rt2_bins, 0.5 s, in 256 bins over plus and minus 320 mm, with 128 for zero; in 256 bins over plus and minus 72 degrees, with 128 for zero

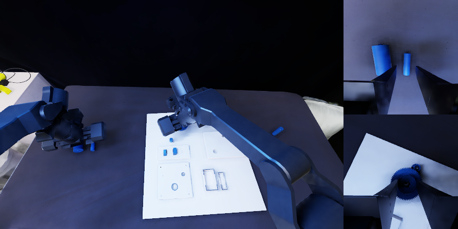R 476 -4 58, 35 18 -92, 45 -89 0, 29. L 394 343 47, 17 4 -98, 23 -97 0, 33. Camera 186 22 548, 55 2 -84, 1 -100 -1

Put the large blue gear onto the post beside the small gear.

0 128 128 125 128 128 128 255 128 128 128 128 128 128 157
